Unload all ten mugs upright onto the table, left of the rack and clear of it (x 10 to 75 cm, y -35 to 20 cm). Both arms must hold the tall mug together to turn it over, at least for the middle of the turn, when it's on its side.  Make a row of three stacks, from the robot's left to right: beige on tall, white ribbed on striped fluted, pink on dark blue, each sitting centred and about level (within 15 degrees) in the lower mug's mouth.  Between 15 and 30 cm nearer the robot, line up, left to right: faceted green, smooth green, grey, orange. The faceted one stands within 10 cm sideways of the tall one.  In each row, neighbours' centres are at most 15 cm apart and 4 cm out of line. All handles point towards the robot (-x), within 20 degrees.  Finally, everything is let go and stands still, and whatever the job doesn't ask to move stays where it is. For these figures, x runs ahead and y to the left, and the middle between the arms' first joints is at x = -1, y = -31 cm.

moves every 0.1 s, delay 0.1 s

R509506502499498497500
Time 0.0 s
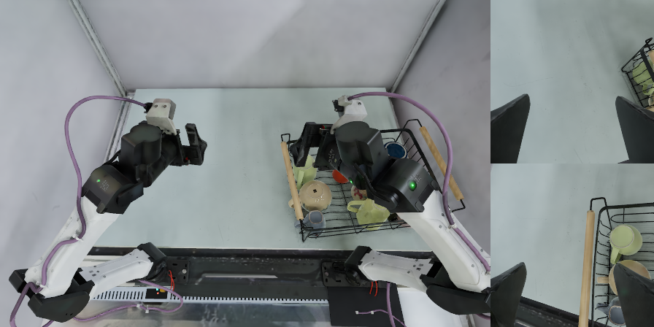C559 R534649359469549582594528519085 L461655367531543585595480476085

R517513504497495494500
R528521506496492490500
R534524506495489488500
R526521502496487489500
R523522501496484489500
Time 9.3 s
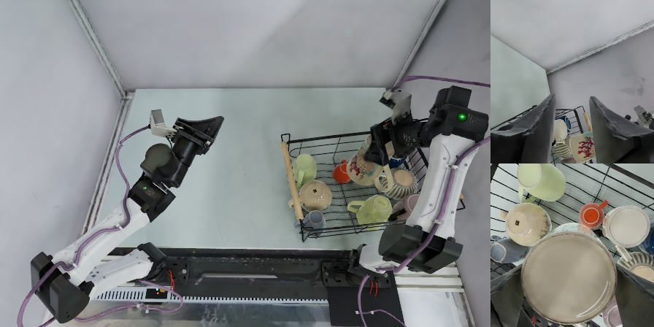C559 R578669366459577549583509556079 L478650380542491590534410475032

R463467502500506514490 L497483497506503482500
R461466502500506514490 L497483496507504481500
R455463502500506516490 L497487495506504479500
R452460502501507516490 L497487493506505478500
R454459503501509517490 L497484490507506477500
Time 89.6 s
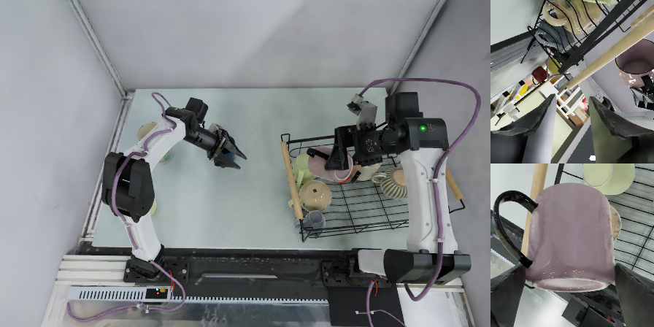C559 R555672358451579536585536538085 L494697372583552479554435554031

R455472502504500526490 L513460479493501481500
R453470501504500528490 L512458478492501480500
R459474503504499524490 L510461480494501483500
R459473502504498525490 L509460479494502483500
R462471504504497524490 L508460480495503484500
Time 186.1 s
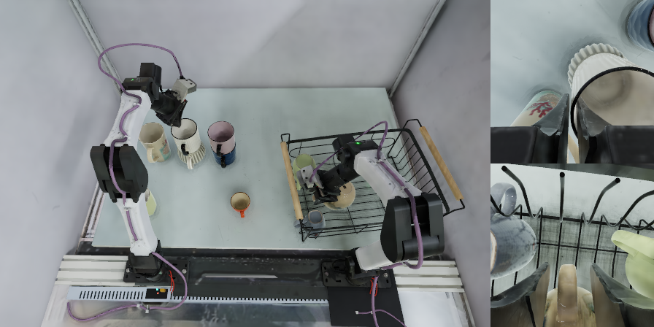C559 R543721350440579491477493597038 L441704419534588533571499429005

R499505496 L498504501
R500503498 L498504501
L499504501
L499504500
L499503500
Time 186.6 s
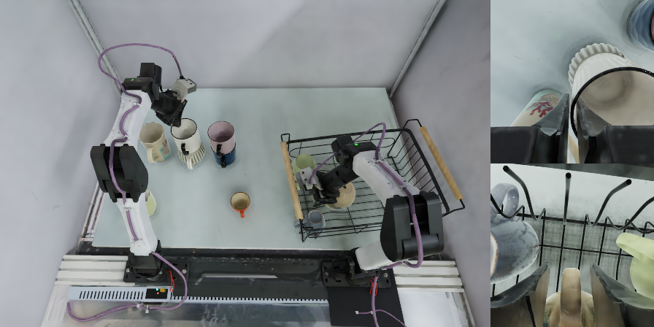C559 R543723349440579490476495597038 L441705419534588533571499430005

L499503500
L500503500
L500503500
L500503500
L500503500
R500500500500500499462 L500502500499500500527
R500500500500500499462 L500501500499500500527
R500500500500500500476 L500500500500500500523
R500500501500500500485 L501491499
R500500501500499500485 L502474498503500498500
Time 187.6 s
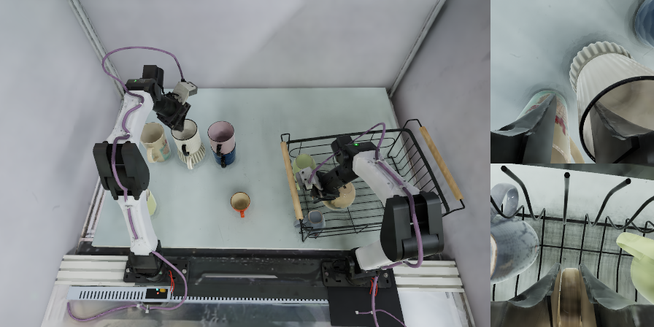C559 R543723349440579490476495597016 L440709420532590531572498430031

R500500501500500500485 L503462498503500498500
R502495502500501504490 L505450496502500497500
R504490503500502509490 L508446491499499496500
R506483504500505515490 L519455480492497491500
R507476505500508521490 L530465471486494487500
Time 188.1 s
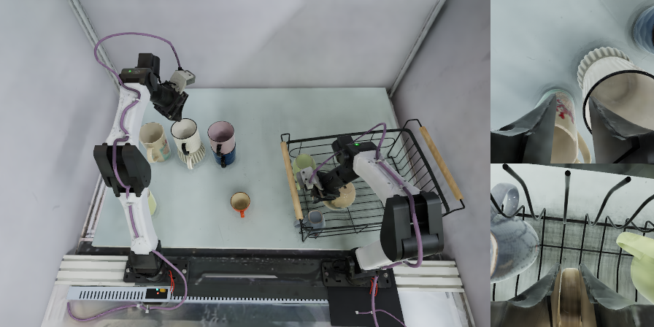C559 R544723349438578490477495597016 L440697423532588536572502431031

R506472506501511524490 L540477460480492483500
R504469506501513525490 L547483454478492480500
R503469506502516524490 L549483452478490479500
R502469505502519523490 L549480454479489478500
R500469505503521522490 L548479455480489478500
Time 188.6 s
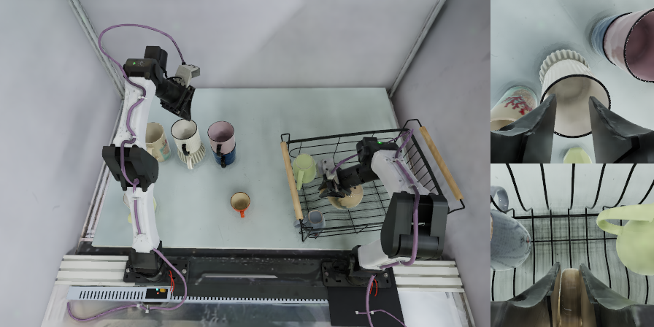C559 R549716354423564503496490599016 L451693416540588524578481440031

R500468504504522521490 L547477454481489478500
R500465507505524521490 L546472454482488479500
R501462512507524520490 L546466457485488479500
R503453515510524521490 L545463461486488479500
R504445517513522522490 L544465462485489479500
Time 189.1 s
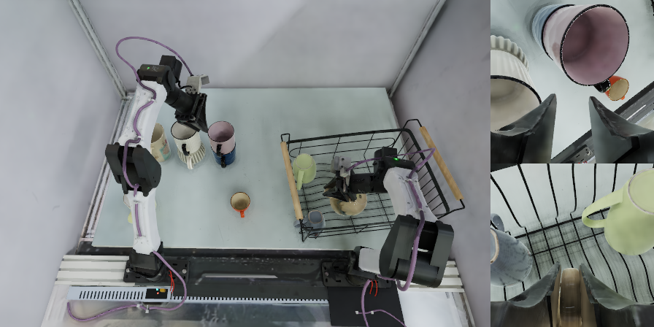C559 R551711354418552523522491597016 L464696405550586509581457459031

R500438514514515520490 L539467465486490481500
R494434510514507517490 L534469468487491483500
R489431507515500514490 L531469469488492484500
R491443507513498511490 L523468475493495486500
R486440506516494507490 L522467474493495486500
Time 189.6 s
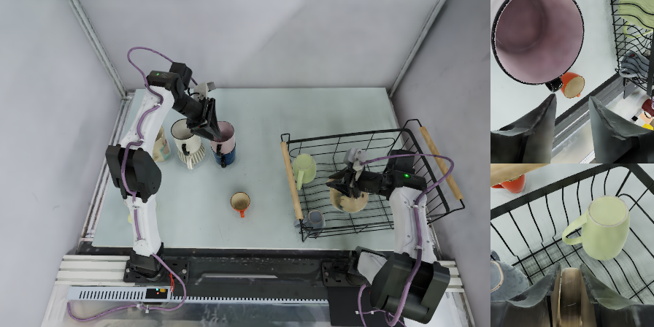C559 R553696358419537545544489589016 L476694396561579500578440481031

R479439502518490504490 L522467473492496486500
R474433500520487503490 L524468469490495486500
R478441499519489503490 L521469473493497488500
R477443496519489503490 L520468473492497488500
R474446494518488502490 L520467473492497487500
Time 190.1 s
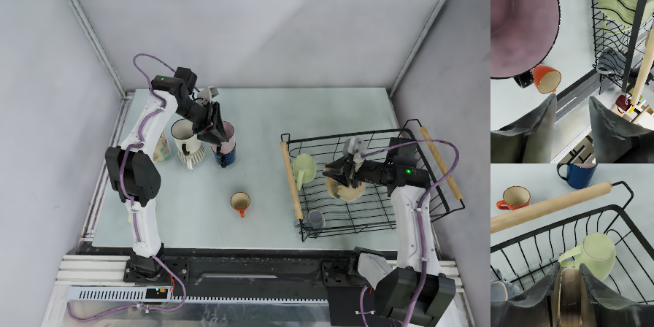C559 R547683358415533542538481591016 L481693390566575495575434494031

R468439493521485501490 L521467469489496486500
R476445497521488501490 L518469471492497488500
R476447496522490502490 L518466471491497488500
R474450494522491503490 L518465471491497487500
R468446492524489503490 L519466468488497487500
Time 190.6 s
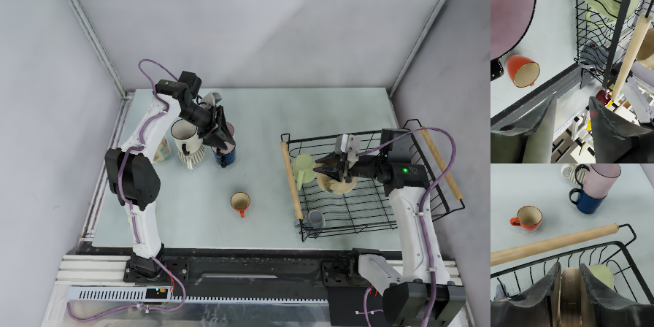C559 R539673355411529534526473593016 L486692386570571491571430505031

R464442490527489504490 L520466465486497486500
R465442492528491506490 L520464464485497486500
R468443494528493507490 L518464466486497486500
R467444493529494511490 L518462464485496486500
R467448492529495513490 L518461463483496486500
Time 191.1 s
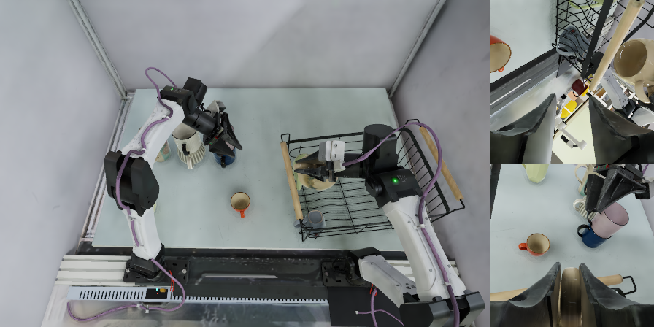C559 R523663348405522522511459591016 L492689377576563483565428523031

R473455494526497513490 L515463466485497487500
R474456494525498515490 L515462466485498487500
R478455496525499516490 L513464467486498487500
R478455494525499517490 L513465467486499487500
R485455495523500515490 L510466471489499488500
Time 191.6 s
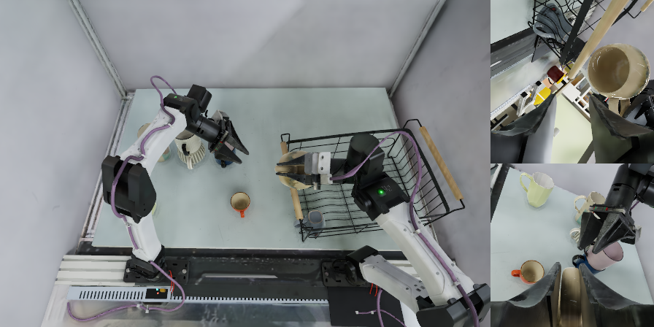C559 R511659343402512515507449586016 L497686369580555477559430539031

R489454496523501516490 L510466474491500489500
R493455497522502516490 L509469475493500490500
R493458496521501515490 L509471475494501490500
R494459495520501515490 L508472475495501491500
R495457496520501515490 L506471477495501491500
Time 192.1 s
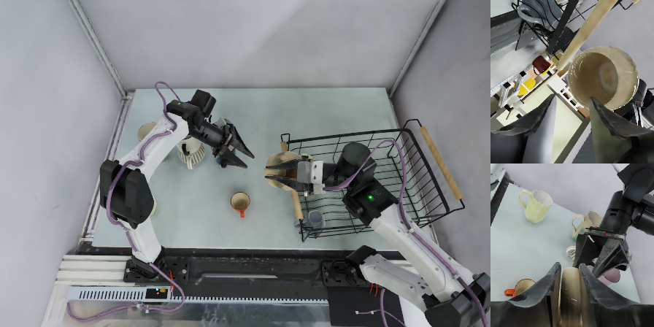C559 R505657340401504512508443582016 L501684365583550475556432548031

R496459496519502515490 L505472478496501491500
R496459496519502514490 L505473477495501491500
R497460497518502514490 L505473477496502491500
R500461499517502513490 L503473479497502492500
R502463501516503512490 L501474482498502492500
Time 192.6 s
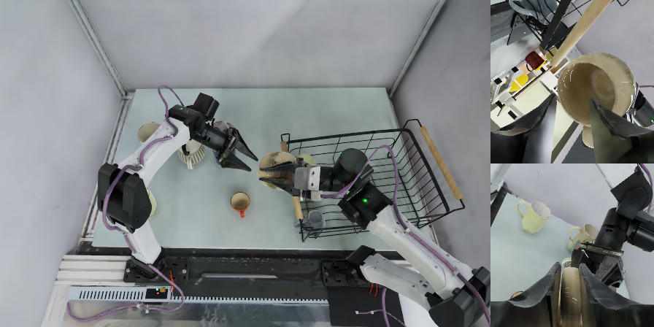C559 R502656338400499510508440579016 L503683362584548474554433551031

R503464502515503511490 L499475483498502492500
R504464501514503511490 L498476483499503493500
R504465500514503510490 L498476484499503493500
R504465500514503510490 L498476484499503493500
R504467500513503510490 L498478484499503493500
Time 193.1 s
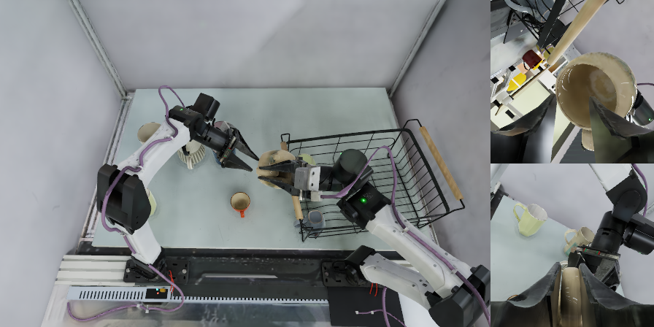C559 R502654339401496510510438578016 L504681361585546474553433552031

R504469499512502509490 L499484487498502495500
R504473498511501507490 L499493492497501498500
R503480498508501505490 L500501498497501500500
R501486499506501503490 L500505501497500501500
R500491500504500502490 L500506502
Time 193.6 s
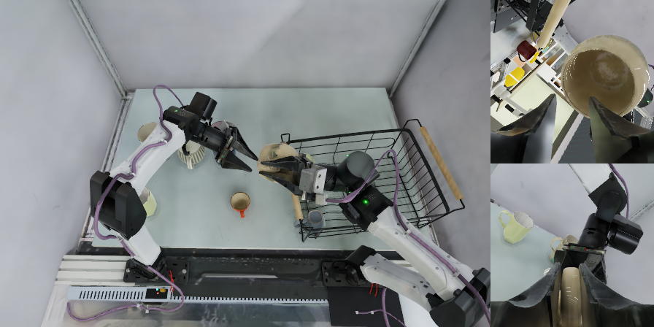C559 R503649338401489511515433572016 L503675357587541472549429550031

R500494500 L500506503
R500496500 L500506503
L501505503
L501504503
R499502501 L500503502
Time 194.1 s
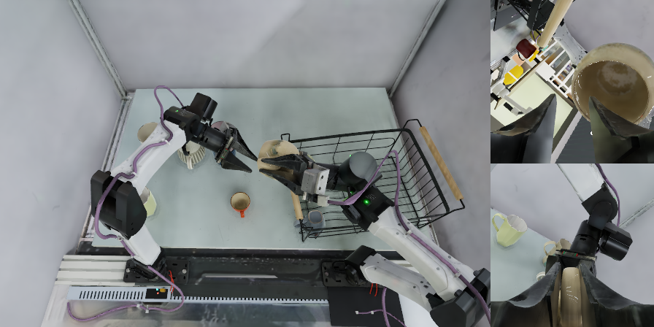C559 R503646338402486511517430569016 L503676357587541471550430552031

R499503501 L500502502
R499503501
R500503500
R500502499
R500502499
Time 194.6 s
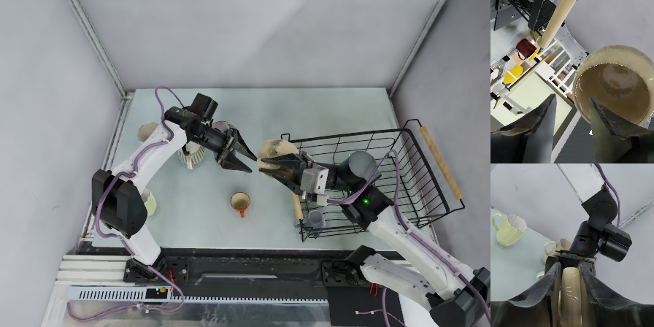C559 R503646338401487511517430569016 L503676357587541471550431552031

R500502499
hold
R500502499
R500502499
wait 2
L506501496502497503512
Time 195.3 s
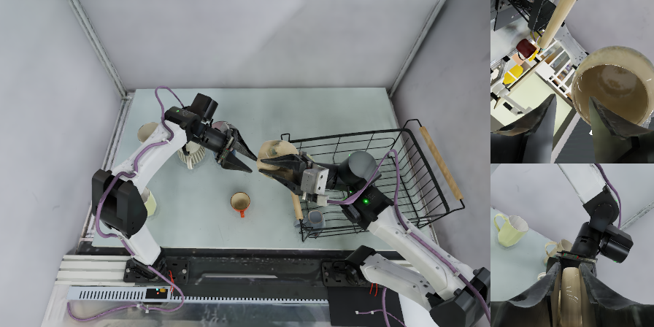C559 R502646338401487510516430569016 L503676357587541471550431552031

L510501492503495505512
L510501491503495506509
L510494490505495504500
L508490494506495502500
L507493494505495502500
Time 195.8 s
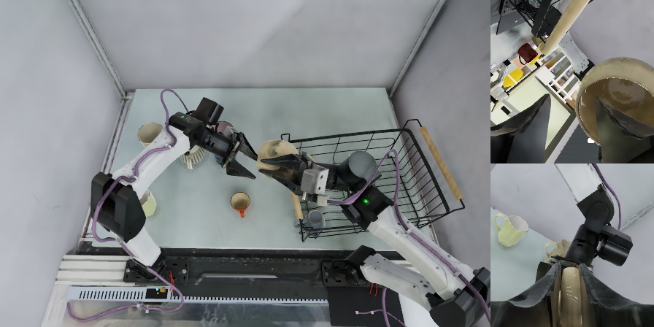C559 R502646338401487510516430569016 L507679355585545473552434554043

L506494495504496502500
L506495495504497501500
L506494495504497500500
L506494494504498500500
L504492495504498499500
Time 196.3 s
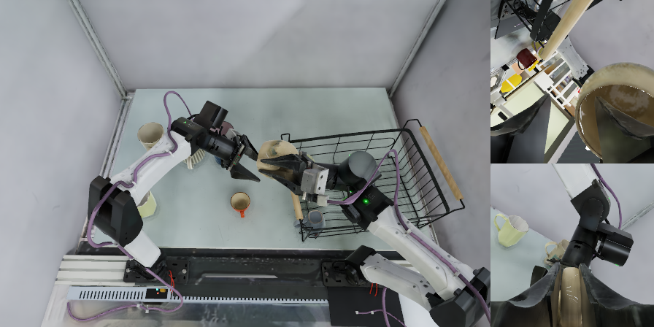C559 R502646338401487510516430569016 L509680353585547476552435555043

L502491497505499499500
L500491498504499499500
L499491498504499499500
L499491497504499499500
L499491497504499499500
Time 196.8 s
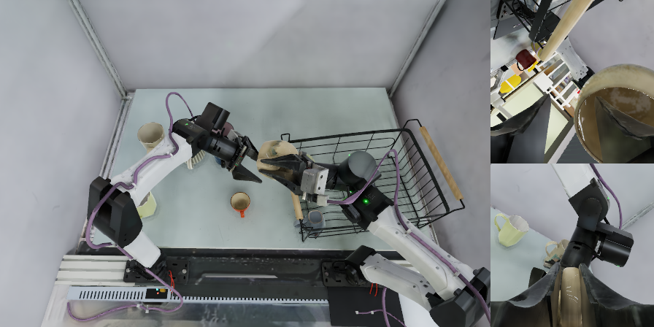C559 R502646338401487510516430570016 L510680352585548476552435555043

L499492497504499499500
L500495498
hold
L500503501
L500503501
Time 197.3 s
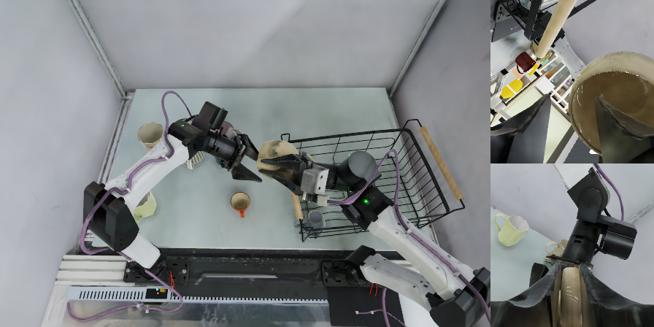C559 R503646338401487510516430570016 L510677351586547479551432553043

L500502501
hold
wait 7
L500501501499500500460
L500501500499500500460
L501501500500500500470
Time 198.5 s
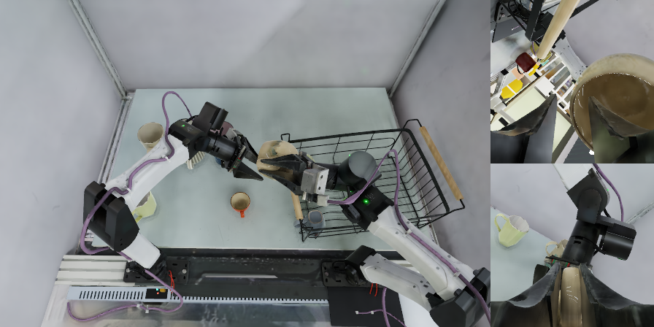C559 R503646338401487510516430570016 L510677351585548479551432553017

hold
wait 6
R499501500499500500540
R500500500500500500540
R500501500500500500540
R499505502498501498532 L501494498
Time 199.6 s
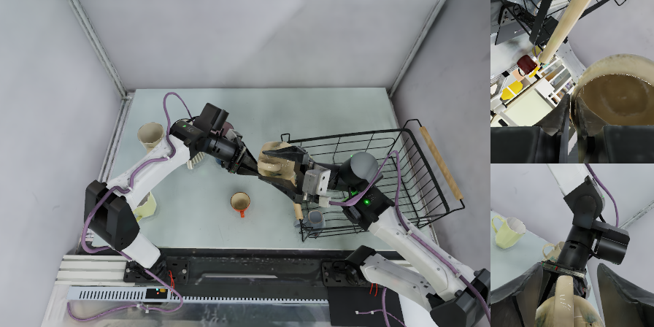C559 R503644337402485510518429568054 L510680352584550480552434554004

R510507498497500498528 L500489497501502497496
R523505493496499498518 L500489497501502496496
R536503489496500498500 L493491500502502497496
R542501485495500496500 L486492503502502498496
R540504483493499495500 L481494504503502498496
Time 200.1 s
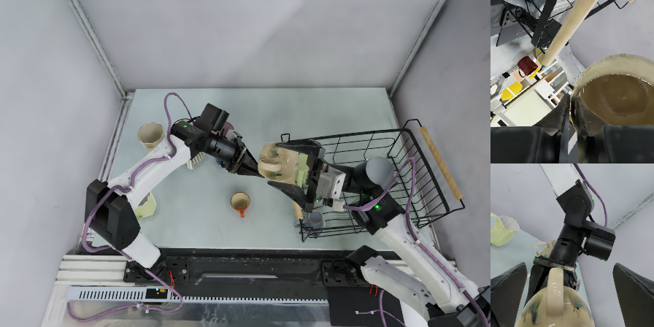C559 R511641336402482512521426564084 L510681352584551480553434554004

R534503497489501491500 L474496509506501502496
R529501512485504489500 L469497512510500504496
R520499516484503489500 L473496509511501505496
R512498523483503490500 L472499511513500508496
R506503531483504490500 L470501512515500510496
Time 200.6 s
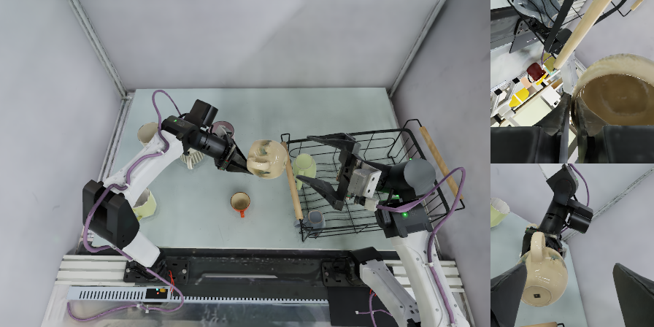C559 R525635337403489521522425563084 L502682356582555483555433550004

R504505536484505491500 L470501513514500511496
R504510543484508490500 L467501515515499512496
R504514545484509489500 L466501514515499513496
R505512543486511489500 L467502513514500513496
R507520544486512487500 L466502514514500514496
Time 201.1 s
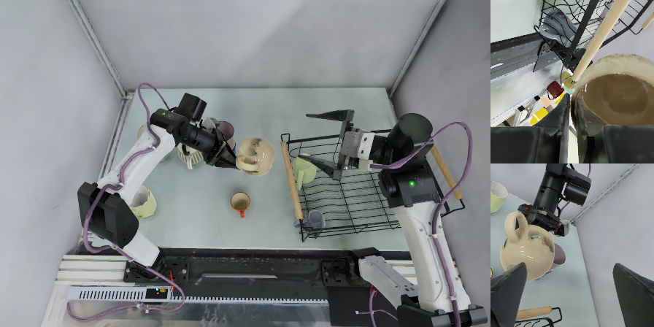C559 R525633349403500526519431570084 L494683362576564492561432541004

R508529543486512485500 L465501514514500514496
R508532540486511484500 L466501514513500514496
R508536534487510482500 L463501515513500515496
R508541529487508481500 L461501516514500516496
R508539521488507482500 L464500514512500515496
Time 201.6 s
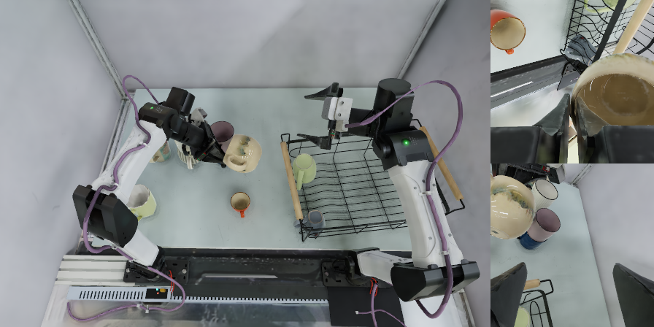C559 R527641371410521539519439577084 L482684368566575505571436530004

R505544515487504481500 L461500515512500516496
R503547510486503480500 L459499515512500518496
R502540506488502483500 L463499514511500516496
R504544503487501482500 L461499515511500517496
R505547501487500481500 L459500516511500518496
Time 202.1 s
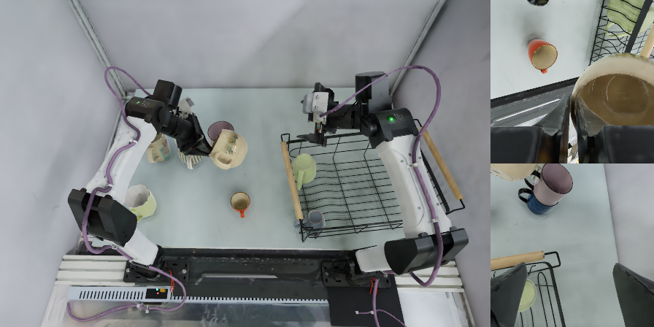C559 R528657379419544539512447584084 L471684375554583517580444520004

R505539499489499483500 L462498514509500517496
R505541497488498483500 L457496518510500519496
R507541496487498483500 L453497519511500521496
R506530494490498487500 L460499515508500518496
R505527493490498488500 L457498516508499519496
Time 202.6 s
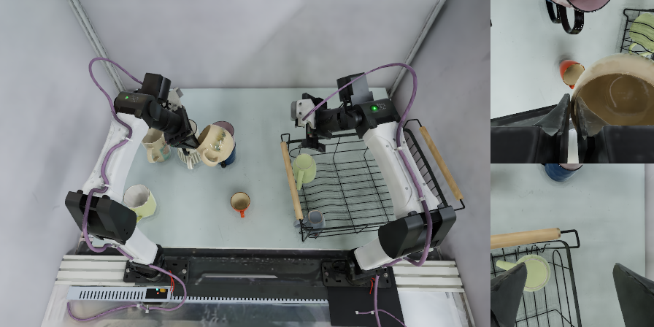C559 R530673381430564532502457590084 L460682381540587528589455512004

R505525492490497489500 L454495517508499520496
R504518492492497491500 L460495515507499518496
R504520492491497491500 L455493516508499520496
R504520491491497491500 L452493516507500521496
R503515491493497493500 L457493514506499519496
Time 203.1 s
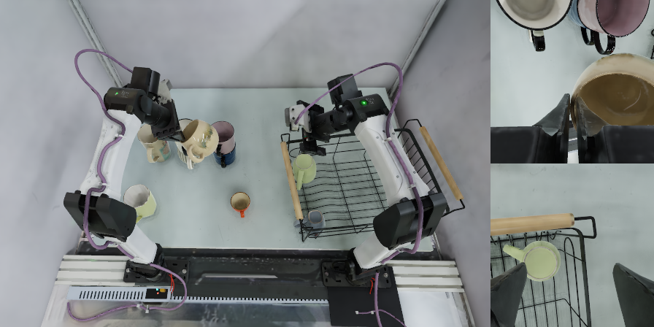C559 R532681381437573526497464593084 L450680387528589536594468508004

R503516491492497493500 L452492516506499520496
R503516490492497493500 L449493515506499522496
R503514490492498494500 L453492514505500520496
R503515490492497494500 L448492515505500522496
R503515490492497494500 L446492516505500523496
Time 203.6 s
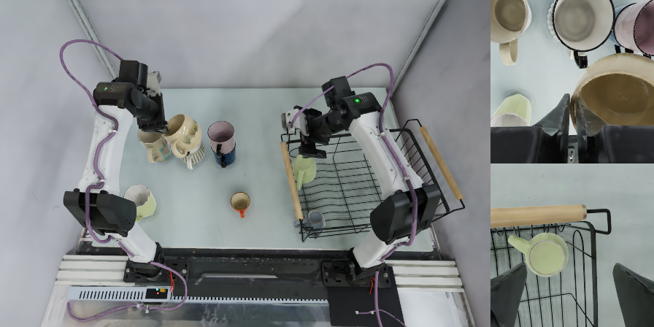C559 R533688381443580520493471595084 L436677393511589544599486503004

R503513490492497494500 L450493514504500522496
R503515490492497494500 L447494515503500524496
R503516489492497493500 L445495518504500525496
R502512489493498494500 L451494517504500522496
R502514488492497494500 L451496517503499523496
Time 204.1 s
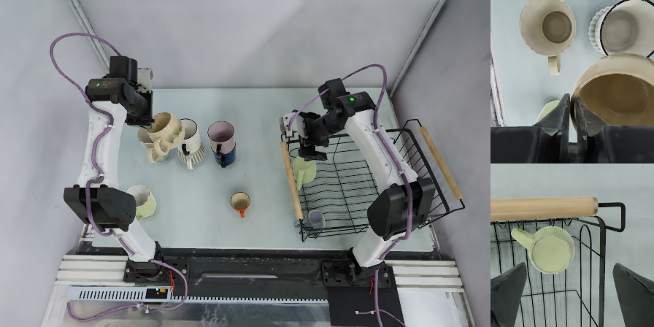C559 R535693380448584516490476596084 L423677398496588547600505499004

R503514488491498495500 L455496516502499522496
R503515488491498495500 L457497516502499522496
R503513488491498495500 L461496514502498519496
R502511487492498495500 L464497511502497517496
R502511486492497496500 L468500508502497516496
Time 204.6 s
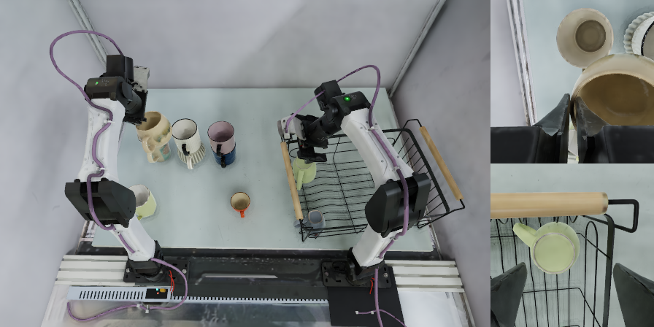C559 R536696380452587513488479597084 L414678402485587548598520495004

R501509486492497496500 L471503507501496514496
R502509487492498497500 L473506505500496513496
R502510487492498496500 L473503504500495513496
R501509487493498497500 L473503504500495513496
R501509487493498497500 L473503503500495513496
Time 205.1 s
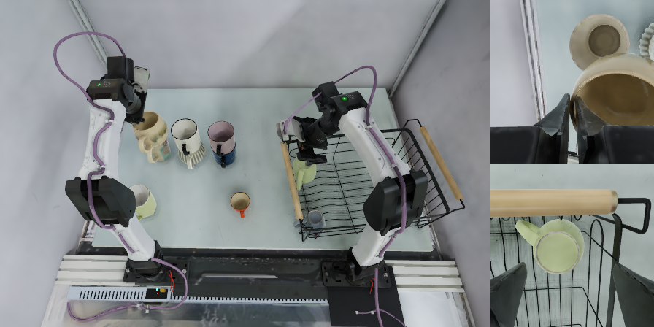C559 R536699380455589510487482598084 L411680405479585549596528494004

R501508486493498497500 L475502502500495512496
R501508487493498497500 L476500501500495510496
R501508486492498498500 L478497500500495509496
R500508486492498498500 L479497500500495509496
R500507486493498498500 L480497499500495509496
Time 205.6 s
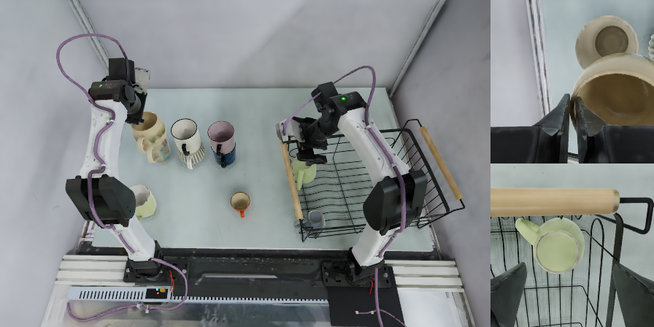C559 R537699380456589510486483598084 L409681405476584549595531494004

R500506487493498498500 L480497499500495508496
R500505488494498499500 L482498499500495508496
R501504491495499499500 L485499499500496506496
R500501495 L491500499499497504496
R500499498 L496501499
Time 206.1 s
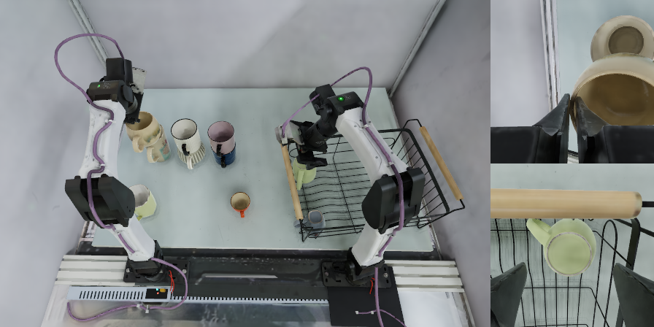C559 R537701376457590504485489598084 L405681405470582549593536497004

R499499500
R498498501
R498498502
R498498502
R499498502
R498498502
R499498502
R499498502
R499498502
R499498502
R499499502
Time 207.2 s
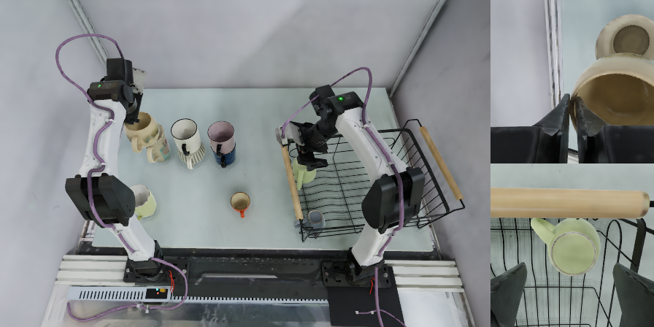C559 R537701376458591502484490598084 L404681405468582548592538498004

hold
hold
hold
L501498501
L501498501
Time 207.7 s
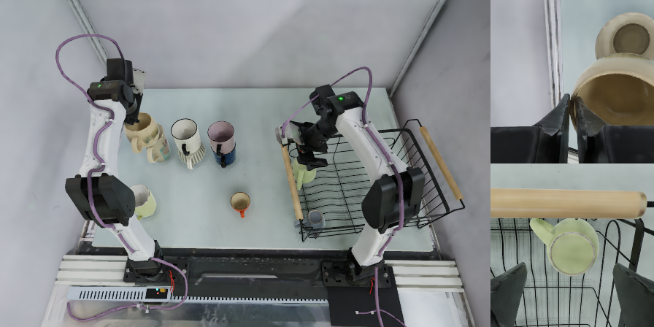C559 R537701376458590503484490598084 L404681405468582547592538497004

L501498501
hold
hold
R500507501 L500501510502501500496
R499514502 L500503519504501500496
R501520503 L499508526505502500496
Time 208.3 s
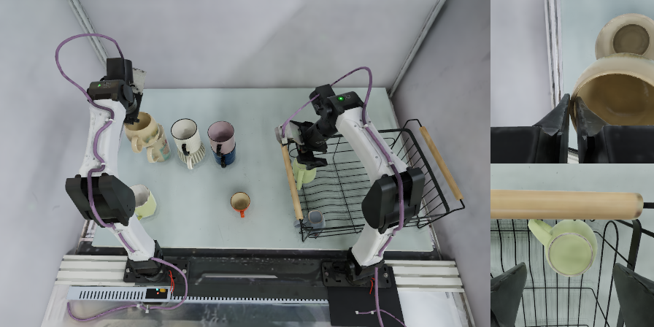C559 R536701377457590504485488598084 L404681406468582547593538497004

R502526500 L498510530506502501496
R504526500 L498511530507502501496
R504524501 L498511527507502501496
R503517501 L498509520506502501496
R503516501 L499513515504501500496
